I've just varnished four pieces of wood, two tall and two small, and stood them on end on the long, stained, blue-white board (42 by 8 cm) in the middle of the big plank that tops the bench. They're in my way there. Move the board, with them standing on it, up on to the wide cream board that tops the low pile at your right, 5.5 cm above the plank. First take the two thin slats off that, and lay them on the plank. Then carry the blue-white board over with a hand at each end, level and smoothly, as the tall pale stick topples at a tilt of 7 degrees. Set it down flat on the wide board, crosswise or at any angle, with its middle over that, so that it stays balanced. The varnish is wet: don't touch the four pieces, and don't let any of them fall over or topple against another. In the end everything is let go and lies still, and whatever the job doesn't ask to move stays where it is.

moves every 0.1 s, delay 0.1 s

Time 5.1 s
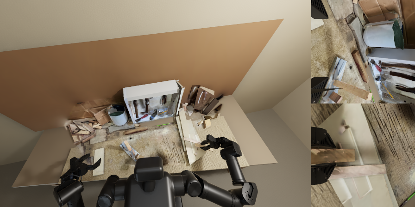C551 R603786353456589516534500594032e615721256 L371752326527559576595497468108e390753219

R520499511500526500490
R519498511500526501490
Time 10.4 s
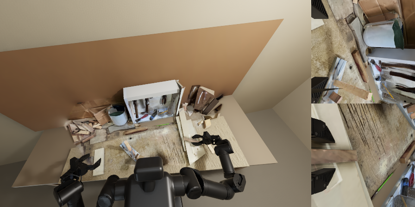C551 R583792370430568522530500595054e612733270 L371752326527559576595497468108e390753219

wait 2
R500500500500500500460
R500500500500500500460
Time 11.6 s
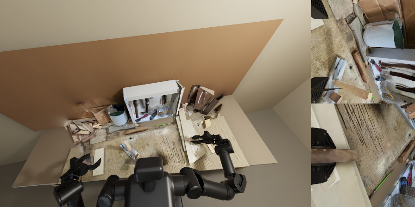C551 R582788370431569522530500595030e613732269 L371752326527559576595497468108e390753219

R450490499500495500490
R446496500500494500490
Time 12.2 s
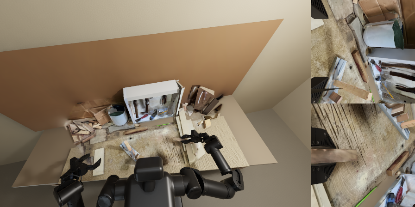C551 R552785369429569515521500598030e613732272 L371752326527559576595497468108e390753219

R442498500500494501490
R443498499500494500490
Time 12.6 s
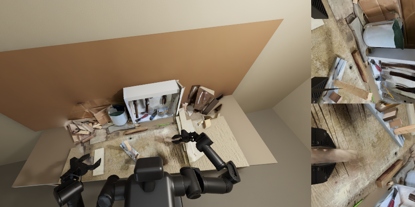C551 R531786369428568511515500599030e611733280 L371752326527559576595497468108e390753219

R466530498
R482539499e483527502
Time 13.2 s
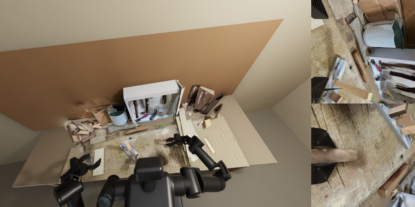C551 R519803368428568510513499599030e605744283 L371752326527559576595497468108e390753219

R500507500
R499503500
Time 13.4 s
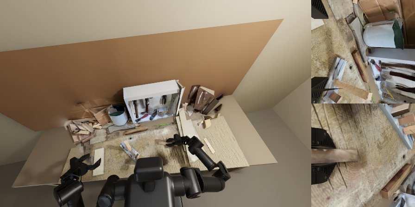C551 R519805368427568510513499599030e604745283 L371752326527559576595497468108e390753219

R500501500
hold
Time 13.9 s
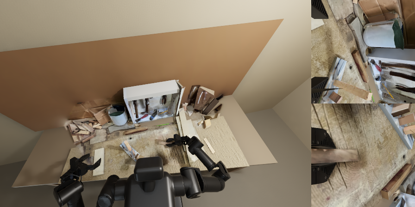C551 R519805368427568510513499599031e604745283 L371752326527559576595497468108e390753219

R498490497500500500540 L503509514500502503500
R495479495500500500540 L504513520
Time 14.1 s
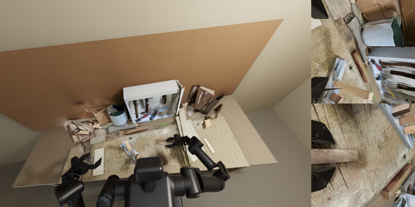C551 R519805368427568510514500599057e604745283 L372753328527559576594500466108e390753219

R492474491504493498540 L507517527499501500500
R490476487508486496535 L508520532
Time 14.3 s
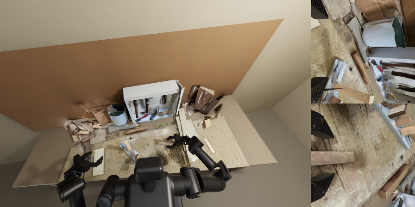C551 R518801366428568509512500599079e605743283 L372755333527559576594501466108e388754221

R488482482512479494522 L511523536498503500500
R486488479514475493510 L512525538498505500500
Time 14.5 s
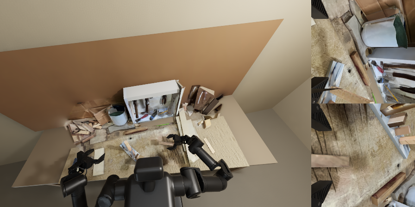C551 R516796364429570506500492600102e607740284 L374759340527560575594501465108e385755225

R485494477515473493500 L513526539498507501500
R485497478515473493500 L514528539497508501500
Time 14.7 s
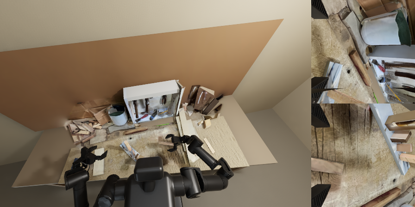C551 R514794359432573501482482597108e608738286 L376764347530561573592501462108e382755230

R486501477515473493500e495505508 L515528539497510501500
R486502478515473493500e493508509 L515529538497512501500
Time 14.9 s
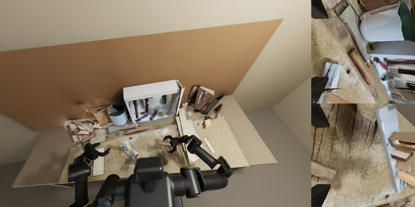C551 R512794355436577496462473589108e607738287 L378770355534563570590501456108e377754236

R484503478514473493500 L516529534496515502500
R484503479515473493500 L516528530496517503500
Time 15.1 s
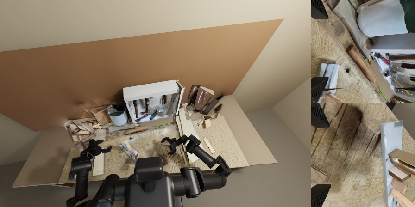C551 R509795350441580492445467576108e606740289 L381775363540564565585500447108e372752243

R484502478515473493500 L516526524496521504500
R484502477515473493500 L516526519495523504500
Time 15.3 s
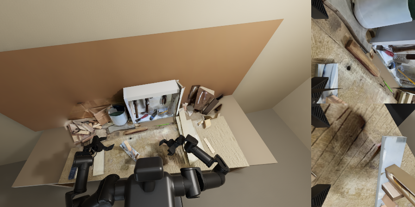C551 R507796345447584491430462560108e605741291 L385780369547567558577501436108e367748251

R484502478515473494500 L514524514495526505500
R484502478515473494500 L514522511496528505500
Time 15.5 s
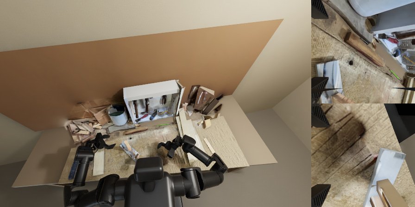C551 R504797341453588490418461541108e603742294 L389784372555570546564500423108e363743259

R484502479515473493500 L514520507497529506500
R483502479515473493500 L515518504498530507500
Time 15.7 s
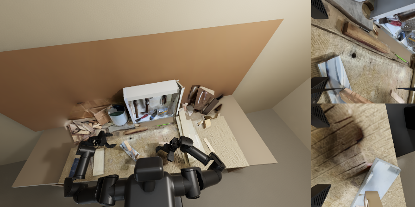C551 R502798336459591492410461521108e600744296 L392789373561573532547500412108e362740269

R482502479515473494500 L516514502499531507500
R482501479515472494500 L516512501499532506500
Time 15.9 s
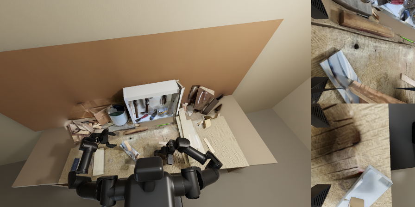C551 R500799332465594495406465499108e597746299 L395792373562576517526500403108e364741279

R481501480515472493500 L514510499500531506500
R480501481515473493500 L513509497501530506500e522493544
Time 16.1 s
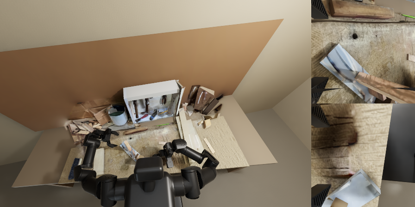C551 R497800328470596498407471477108e593749303 L398795372561579501502500400108e369743290

R478501481515473494500e477502529 L511507495501529505500e519489538
R477501482515472494500e475498533 L510507493501528505500
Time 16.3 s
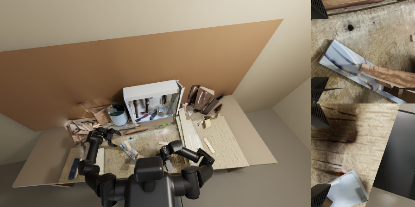C551 R493801324475597504412479457108e588751307 L401797371557582489480500402108e373742298

R478500484515472493500 L511505494502524504500
R477500485515472493500 L509505493502522504500
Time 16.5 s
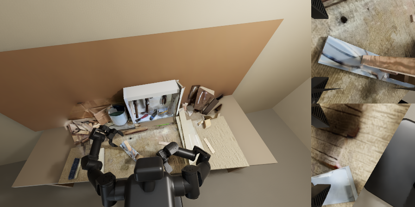C551 R490801321478597510421488439108e582751313 L403798369551583479462500408108e376740305

R471501484510482496500 L506503492502519504500
R466502483504492498500e466499523 L505503493501516504500
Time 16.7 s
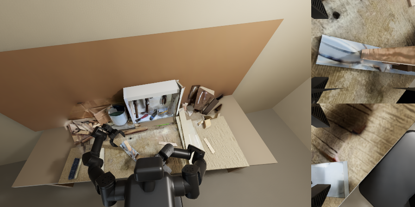C551 R485801318480597516433498426108e575752317 L405799368545585473448501414108e378737309

R468502484e472495522 L503502495501511502500
R474501490 L502501497500507501500
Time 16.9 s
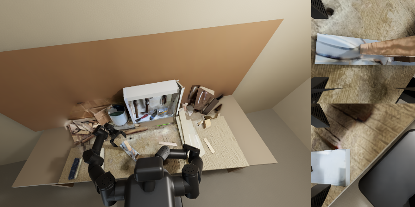C551 R478802314480597516435499424108e568753320 L406800367541586470440500420108e379735311

R486501495 L501500498500503500500
R495500498e496497504
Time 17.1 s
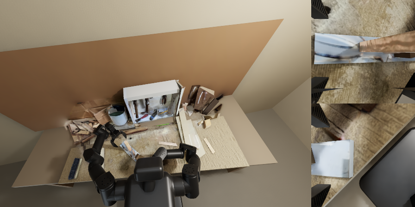C551 R474802312480597516436500423108e563752323 L406800366539586468437500422108e380734313

Re501496504
hold
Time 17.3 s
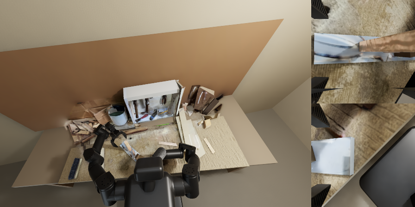C551 R473802312480597516436500423108e562752324 L406800366539587468437500423108e380734313

hold
hold
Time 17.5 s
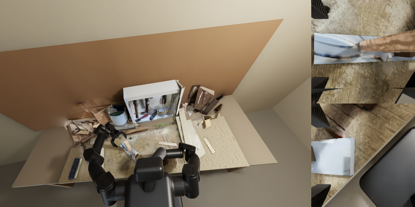C551 R473802312480597517436500423108e562752324 L406800366539586468437500423108e380734313

R500506499 L500506501
R500512499 L500512500
R501516497e504492506 L500516500
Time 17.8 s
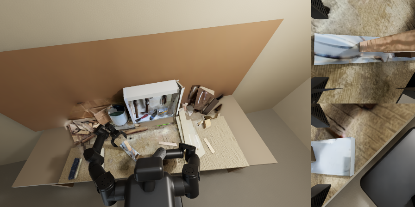C551 R473803312480596517436500423108e563751324 L407801366539586469436501423108e380734313

R501515498e504488510 L498517499
R503512501 L499515498e506496507
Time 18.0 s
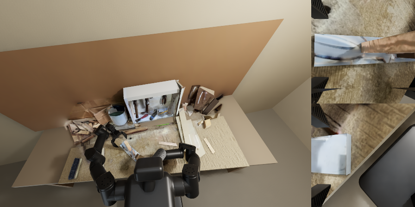C551 R473807311480597516436499423108e563751324 L407804367540586469436501423108e382735314

R502510500 L498512498e504494506
R501506500 L495506498
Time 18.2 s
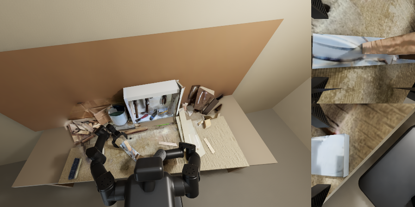C551 R473809311480596517436500423108e564749325 L407807366540586469437501423108e383735316

R501503500e501494505 L498502499
Re501493506
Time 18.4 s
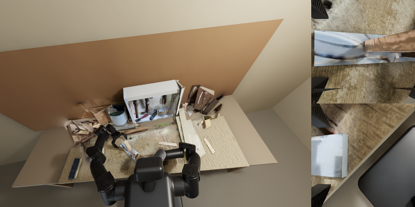C551 R473810311480597517436500423108e564749325 L406808366539586468436500423108e384734316

hold
hold
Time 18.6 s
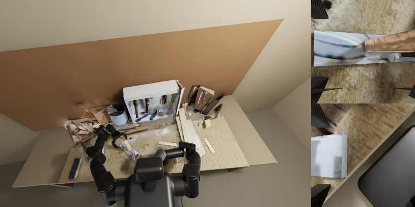C551 R473810311480597517436500423108e564748326 L406808366539586468436500423108e383734316

hold
hold
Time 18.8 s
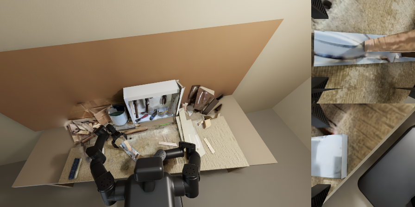C551 R473810311480597517436500423108e564748327 L406808366539586468436500423108e383734316

R500500499500500500460 L500500501500500500460
R500500499500500500460 L500500500500500500460
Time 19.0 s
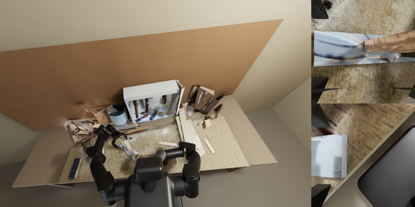C551 R473810311480597517436500423107e564748327 L406808366539586468436500423106e384734316

R500500500500500500460 L500500500500500500460
R500500500500500500460 L500501500500500500460
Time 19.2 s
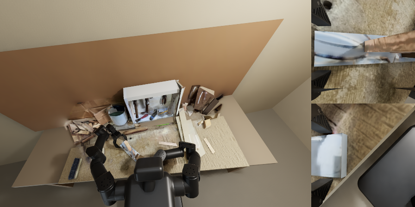C551 R473810311480597517436500423086e564748327 L406807366539586468436500423080e384734316

R500500500500500500460 L500501500500500500460
R500500500500500500460 L500501500500500500460
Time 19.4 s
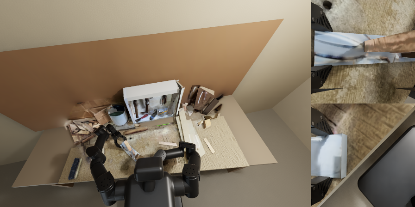C551 R473810311480597517436500423079e564748327 L406807366539586468436500423067e384734316

R500500500500500500460 L500501500500500501460
L500501500500500501460
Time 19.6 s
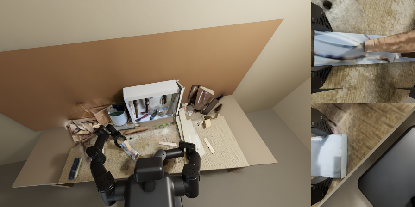C551 R473810311480597517436500423079e564748327 L406807366539586468436500423067e384734316

hold
hold
